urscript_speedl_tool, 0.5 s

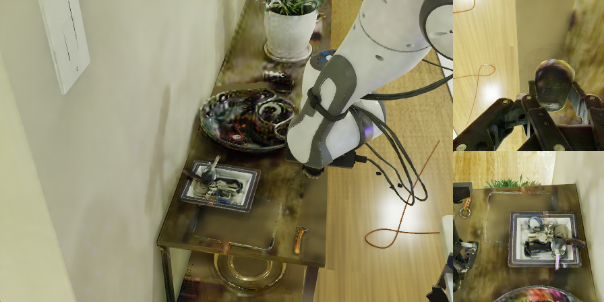R 202 757 905, 6 95 29, -98 1 19, 40. Camera 803, 0 62 78, 100 0 0

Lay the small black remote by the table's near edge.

speedl(in_tool([0.008, 0.005, 0.027, 0.00, 0.00, -0.01]), a=5)
rq_move(255)
